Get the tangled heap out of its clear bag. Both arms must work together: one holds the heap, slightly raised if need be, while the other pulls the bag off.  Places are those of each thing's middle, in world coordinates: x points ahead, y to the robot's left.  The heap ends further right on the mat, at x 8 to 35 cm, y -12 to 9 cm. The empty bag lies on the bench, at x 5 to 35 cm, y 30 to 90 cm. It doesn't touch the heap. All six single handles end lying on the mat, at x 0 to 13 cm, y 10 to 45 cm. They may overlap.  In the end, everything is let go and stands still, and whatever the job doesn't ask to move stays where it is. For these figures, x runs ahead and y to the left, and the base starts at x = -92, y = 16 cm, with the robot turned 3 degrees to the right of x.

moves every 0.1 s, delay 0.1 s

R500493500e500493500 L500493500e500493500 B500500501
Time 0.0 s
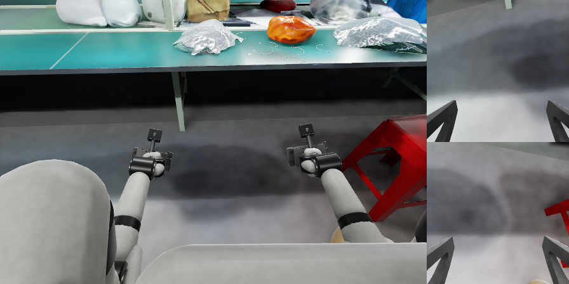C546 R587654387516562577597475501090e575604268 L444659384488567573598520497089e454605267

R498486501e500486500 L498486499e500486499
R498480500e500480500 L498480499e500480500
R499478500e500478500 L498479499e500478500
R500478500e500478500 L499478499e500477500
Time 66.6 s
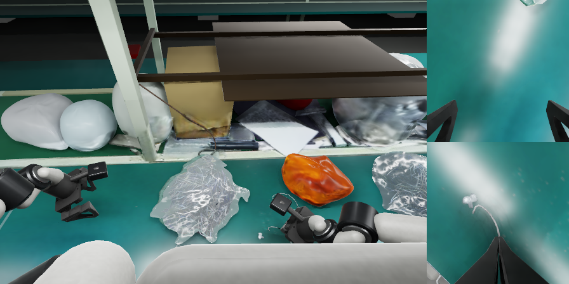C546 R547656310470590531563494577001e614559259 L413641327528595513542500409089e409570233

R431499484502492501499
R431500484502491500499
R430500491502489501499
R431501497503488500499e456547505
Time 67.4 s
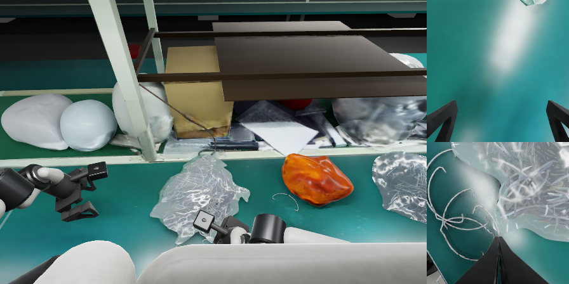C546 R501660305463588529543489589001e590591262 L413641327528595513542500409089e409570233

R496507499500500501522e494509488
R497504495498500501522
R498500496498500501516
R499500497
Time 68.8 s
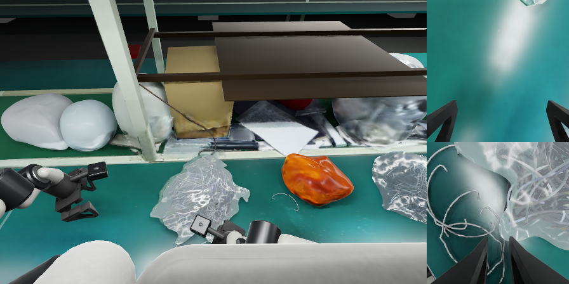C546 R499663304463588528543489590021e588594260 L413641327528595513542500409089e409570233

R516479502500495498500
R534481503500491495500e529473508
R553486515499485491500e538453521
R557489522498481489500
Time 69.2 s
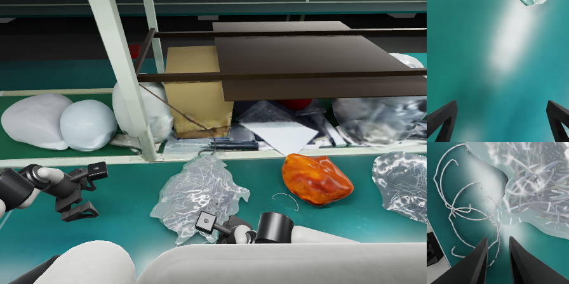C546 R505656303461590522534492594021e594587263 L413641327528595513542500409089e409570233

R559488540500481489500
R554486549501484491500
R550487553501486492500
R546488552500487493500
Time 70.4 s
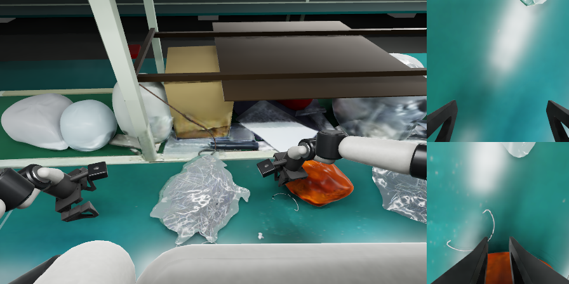C546 R555652348484599497471499596021e602554283 L413641327528595513542500409089e409570233

R496509498
R498502501
R501499502
R502498502
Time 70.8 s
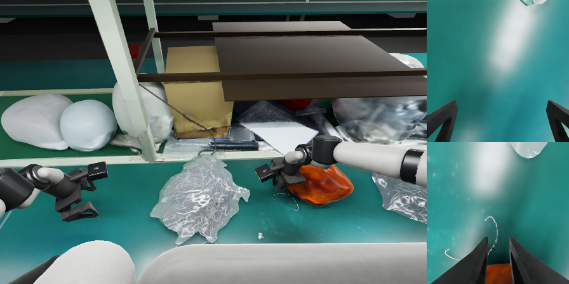C546 R554656347484599494470501595021e600557284 L413641327528595513542500409089e409570233

R501498502
R501498501
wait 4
R501506501501500500494
R501513500501500501494
R502520498
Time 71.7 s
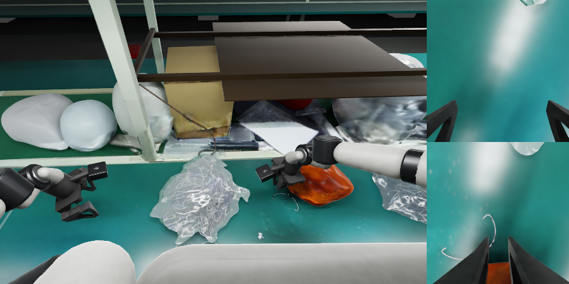C546 R554657348484599496470499595018e600558284 L413641327528595513542500409089e409570233

R500523496
R498518497
R497513499
R498508500
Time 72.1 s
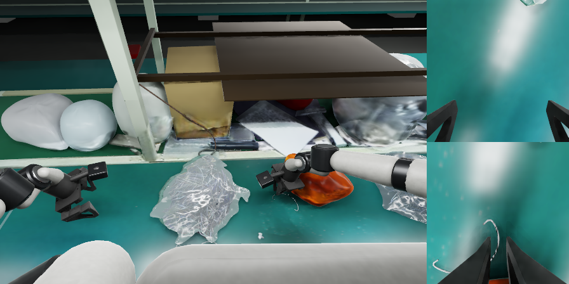C546 R555665347484599496470499595016e598562284 L413641327528595513542500409089e409570233

R499507500
R499506499
R498505499
R498504499499501500484
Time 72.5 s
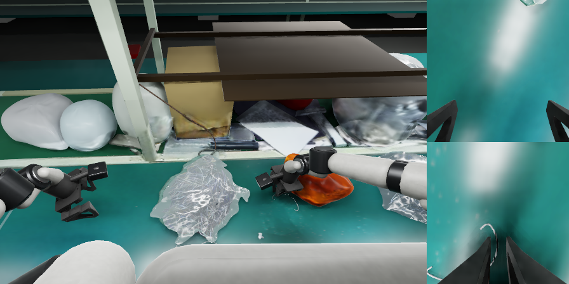C546 R555667347484599496470499595016e597564285 L413641327528595513542500409089e409570233

R499503499499501500484
R499503498
R500503497
R499498495
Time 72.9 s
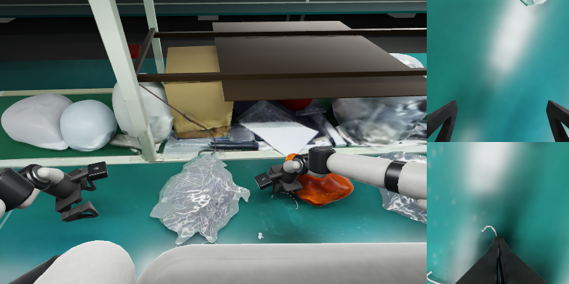C546 R555667348484599496470499595000e597564285 L413641327528595513542500409089e409570233

R498493494
R495485491
R497481488
R500479494
R503481499
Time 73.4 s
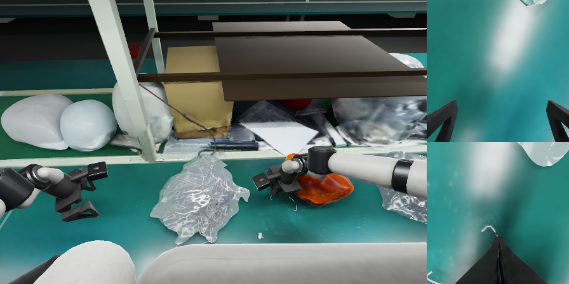C546 R552662344483598496469499595000e599561284 L413641327528595513542500409089e409570233

R504489499
R503496497
R502500496
R501500497
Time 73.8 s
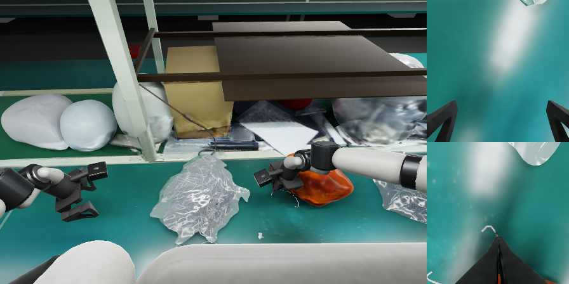C546 R552659345483598497470498595000e601558283 L413641327528595513542500409089e409570233

R501500497
R501499498
hold
hold
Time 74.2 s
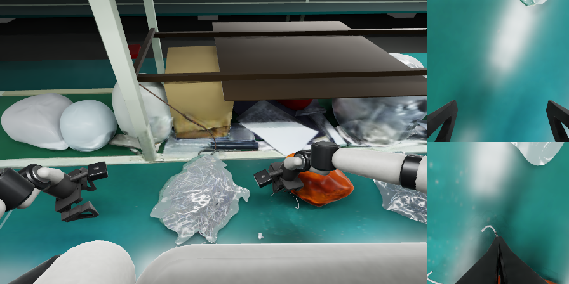C546 R552659344483598496470499595000e601558283 L413641327528595513542500409089e409570233

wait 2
R495498493501500500500
R489497485502500500500
R477496473504500501500
R471495466506501501500
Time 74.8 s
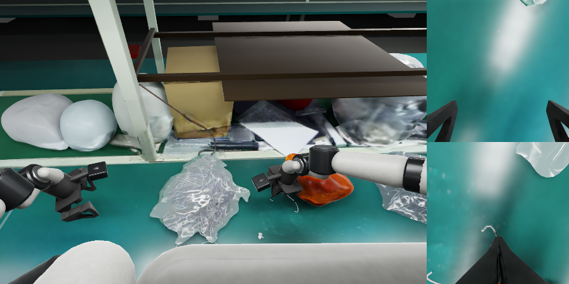C546 R549658339484599497470498596000e602558282 L413641327528595513542500409089e409570233

R461494458506501501500
R457493456506501501500
R451493455506500501500
R448494456506501501500
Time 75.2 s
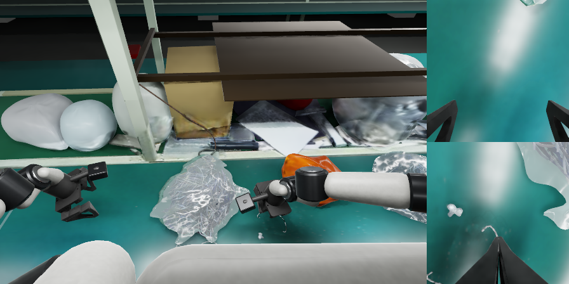C546 R537656325484599504472492596000e603557279 L413641327528595513542500409089e409570233

R441494462506500503500
R437494464506500503500
R434497474507500502500
R427499481508500503500
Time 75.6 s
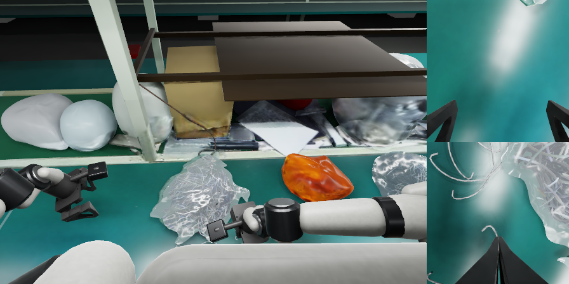C546 R515655307485598511474485595000e594569281 L413641327528595513542500409089e409570233

R438509494507500503500
R450517499505500503500
R473519500503500502500
R486515500
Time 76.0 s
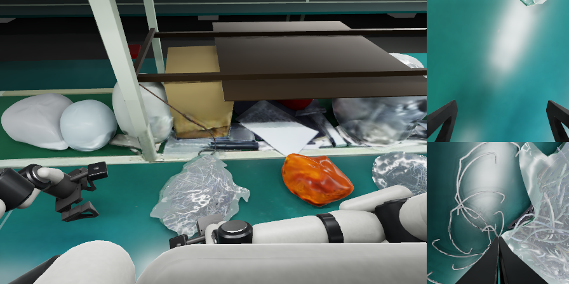C546 R494660303483597518474478594000e578582284 L413641327528595513542500409089e409570233

R494506501501500501522
R496502503501501501522
R495497503502500502517
R496498503
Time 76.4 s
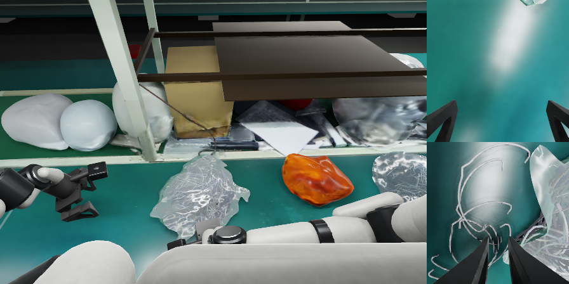C546 R494663303484597518475478594021e575585283 L413641327528595513542500409089e409570233

R496498502
R495498501
R497498501
R498498501
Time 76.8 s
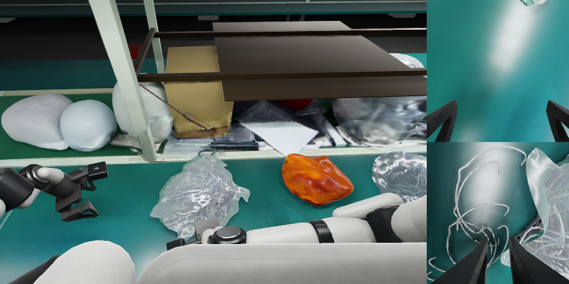C546 R493663303483597519475477594022e575585282 L413641327528595513542500409089e409570233

R499499501
R499499501
hold
hold
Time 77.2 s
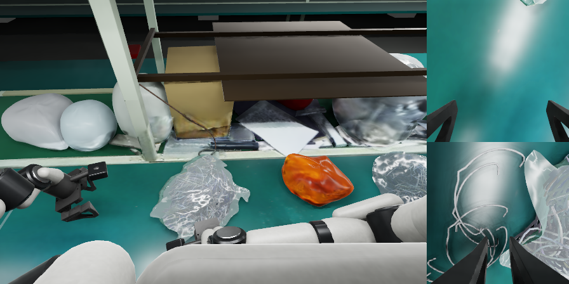C546 R493663303482596520475476594022e575585282 L413641327528595513542500409089e409570233

R500490500
R500482500
R516475503498501501500
R534474505496502502500
R556477509493505502500 Le505509498
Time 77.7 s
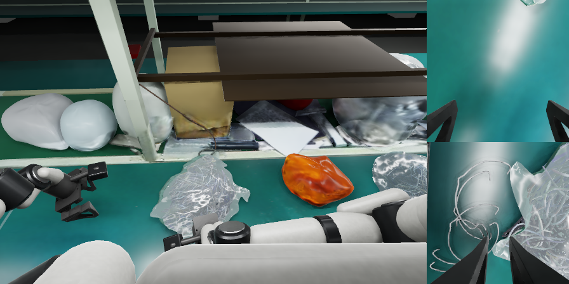C546 R493655303478596519476475594022e580581283 L413641327528595513542500409089e409571232

R565478513492506503500 Le506511498
R550478529491506505540 L510499500500502501500
R532478542489507506540 L518499500499505502500
R501479553491506506527 L533502497499510505500
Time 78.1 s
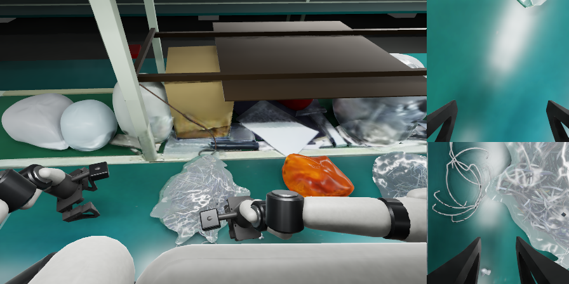C546 R511646312471595510485485598045e597570279 L415641327528595513540500408089e410573232

R483485552493504505508 L542505495498512507500e499499505
R470491550493503506500 L556506494498516507500e495493513
R467491550492503508500 L559504495498518508500
R476500545493503506500 L551499501500517509500
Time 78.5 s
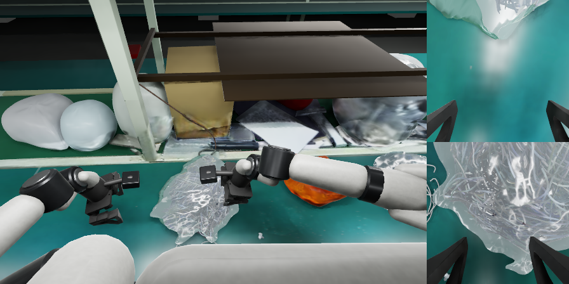C546 R506641334464593503494494600062e592570285 L435644323523597504523498403089e409570236

R483509536494503505500 L542497504501514508500
R490515516495501503500 L523497508502509506500
R494515502497500502500 L513495514504506504500
R497508497 L507495512503502502500
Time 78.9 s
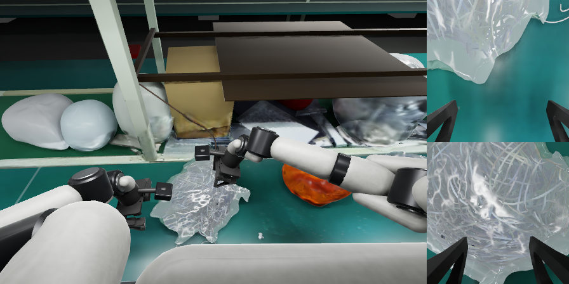C546 R501644348458591500498499600062e583574291 L450647321515599499505498400089e406562248

R499504497 L505497505
L502497504
L501497505
L501497503
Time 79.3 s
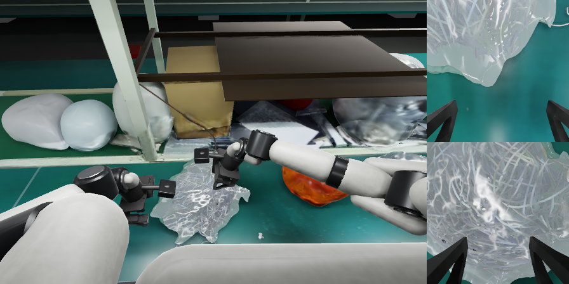C546 R500646347458591499498500600062e582575291 L451646323514599500504499400089e407564248

L500498502
L500498501
L500498501
hold
hold
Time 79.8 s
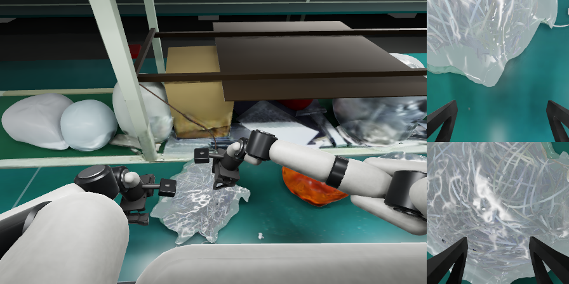C546 R500646347458591499498500600062e582575291 L451646323514599500504500400089e407565248

R498505499 L502506502501501500500
R496511499 L503513504501502500500
R495521498 L503525502
R495529497 L503530503
R497526497 L503532502
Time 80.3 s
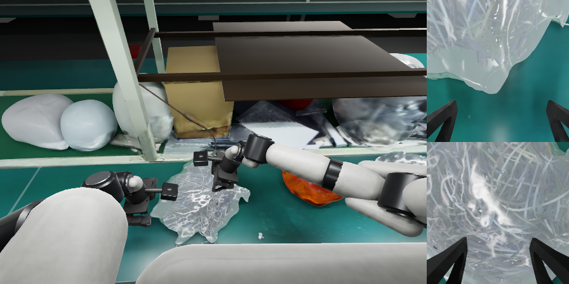C546 R499651348458591499497500600062e580577291 L451653324513599501503500400089e410571248

R498518497 L504532501e511516503
R498506500 L503524502e508510504
R498501501 L501516503
R499499501501501500460 L501506505502501499460
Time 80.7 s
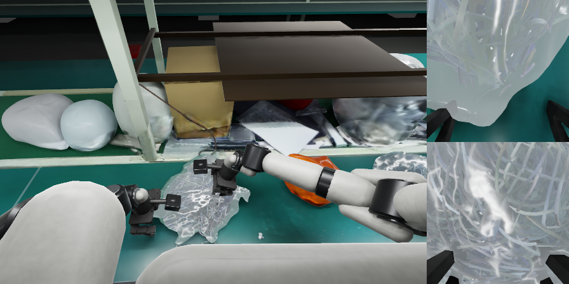C546 R499658347458591498497501600062e577579290 L452665323513599499503499400089e413577248

R499499501501501500460 L501501502501501499460
R499499501501500500460 L502500500500501499460
R500500500500500500472 L502499501500501499460
R500499500500500500481 L501499501500501499460
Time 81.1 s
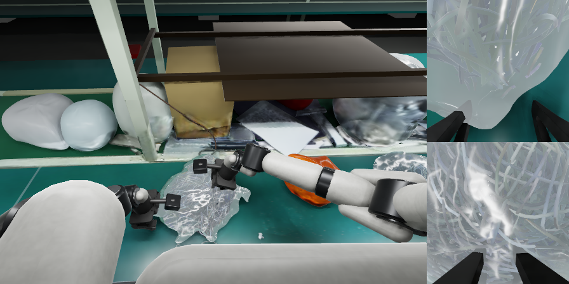C546 R499658347458591499497500600019e577580290 L452666324513599500503500400060e414578248

R500499499500500500483 L501499501501501499460
R499499499500500500484
R500500500500500500485
R500499500500500500486
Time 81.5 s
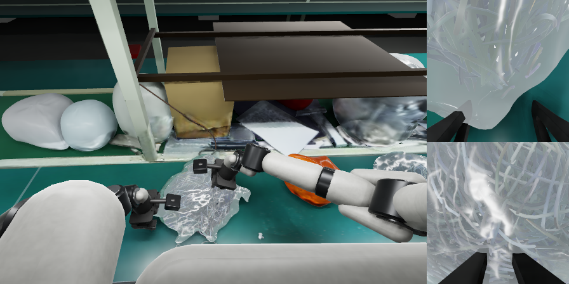C546 R499658347458591499497500600015e577580290 L452666324514599500502500400060e414578249

hold
hold
hold
L501499501
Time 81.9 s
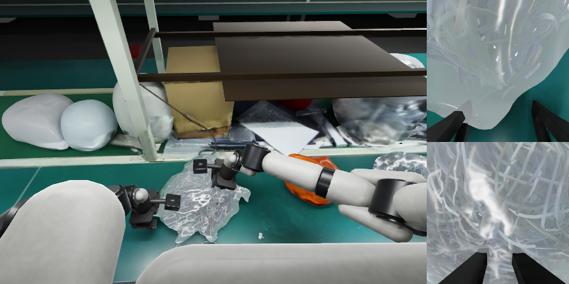C546 R499658347458591499497500600015e577580290 L452666324514599500502500400060e414578248

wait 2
L501498501
L501498501
hold
R500497500
R500494500
R500490498 L500497499
R499487496 L500495496
R498488494 L498495493500498501490
R497489493 L497495491
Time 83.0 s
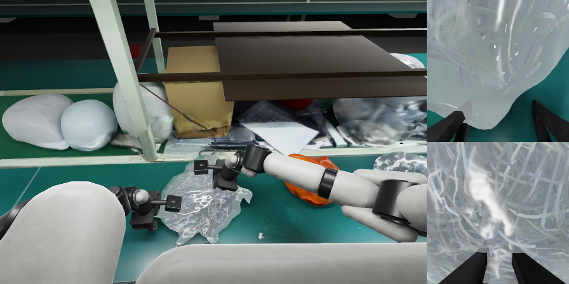C546 R500657345460591499498500600015e579579289 L453666323515599500501500400060e414578248

R496489494 L491496492
R495490494 L483496493
R495491498 L472497496
R496491502 L467498496
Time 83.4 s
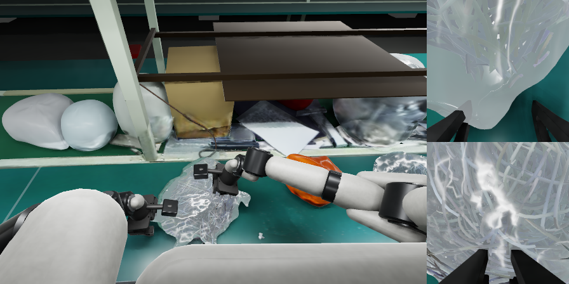C546 R500657341460591498497501600015e580579288 L450666319516599501502500400060e411574246

R498491505 L458498499499498502490e488473506
R499491506 L451499499499498503490e488470508
R498491506 L446499499499498504490
R497490506 L445499498499498504490
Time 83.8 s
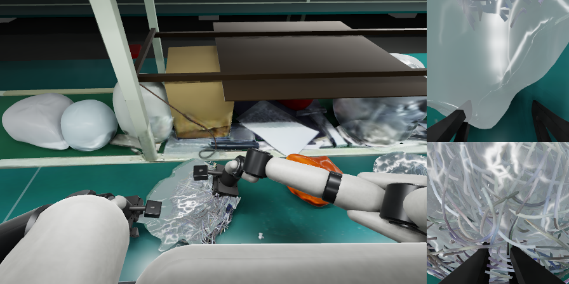C546 R500657340460591497497502600015e581579288 L438665319518598502501501400060e407565247

R503491506 L447500496498498504490
R508491506 L453500494498499503490
R521491509 L460501493498499502490
R528489511 L463501494498499502490
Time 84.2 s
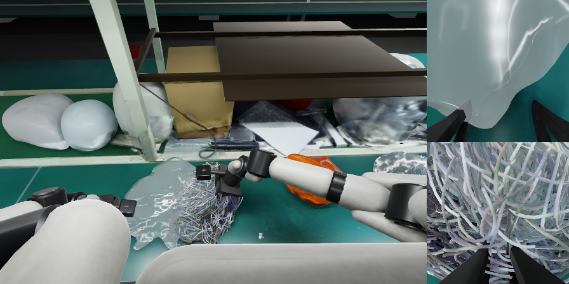C546 R503657340459591497498502600015e583578287 L420665320516599503502502400060e405558249

R537488514 L472502495497499502490
R541488516 L478503495497498501490
R542489516 L488503495
R542491516 L493503496
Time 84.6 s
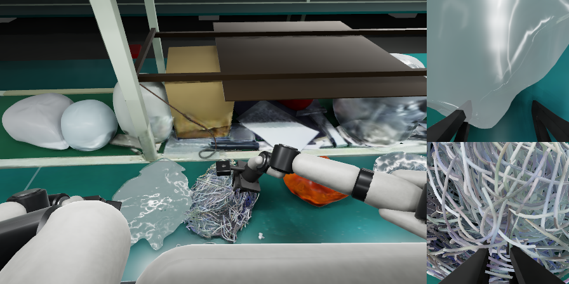C546 R518656344459591498498502600015e592574284 L411665319515599502503502400060e405557250

R537492515 L495502496
R533494514 L495502496
R522496512 L495501496
R514499510 L495501496
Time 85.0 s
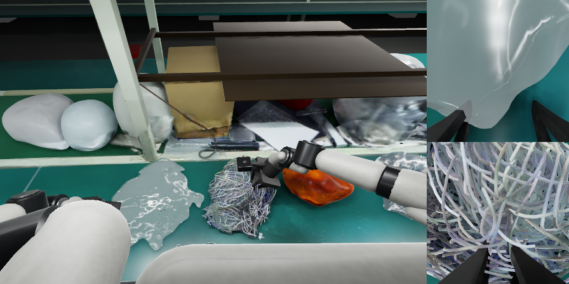C546 R533656347460592498498501600016e597570282 L411666319516599502503502400060e405558249

R503501507 L495501495
R498503504 L495501495
R496503503 L495500496
R495502503 L496500497
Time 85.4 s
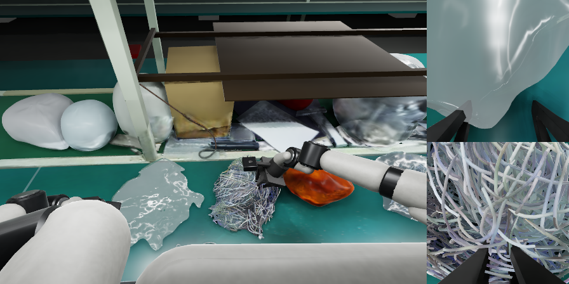C546 R537658349460591498498501600015e598570281 L411666319516599502503501400060e405558249

R496501502 L498500498
R497500502 L498500498
R497500501
R497500501
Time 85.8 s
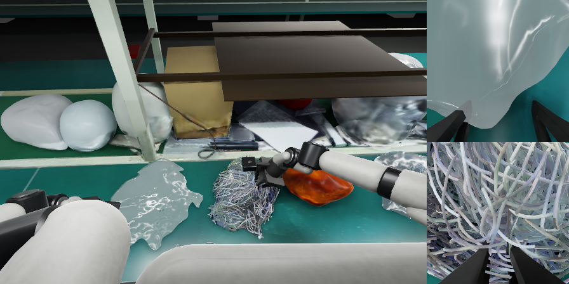C546 R536658349459591498497501600015e597570282 L410666319515599501503501400060e405558249

R497500501
R497500501
R497500501
R497500501
R497500501
R497500501
R497500501
R498500501
R497500501
R497500501500499501531 L500499500500500500531
R497500501500499501531 L500499500500500500531
R498500501500499500525 L501499500501500500528
R503504496499500499506 L502498503501501500508
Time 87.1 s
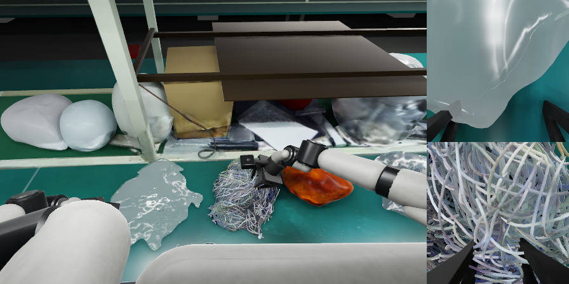C546 R534657351457590499496499600042e597571282 L409667318514599500504500400085e405558249

R506504496 L502498503
R505504497 L502498503
R503503497 L502498502
R502495498 L501490502
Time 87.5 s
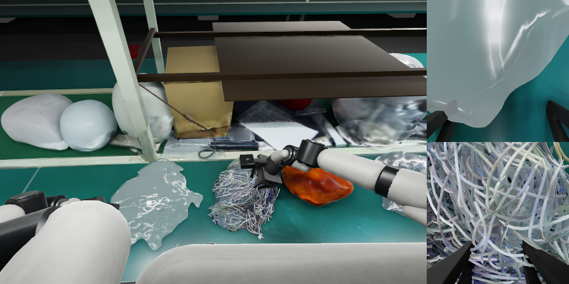C546 R534657351457590499497499600044e597570282 L409667317514599500504499400089e405557249

R501487498 L499482502
R502474498 L489473503
R504463498 L478470502
R510463491 L476476503
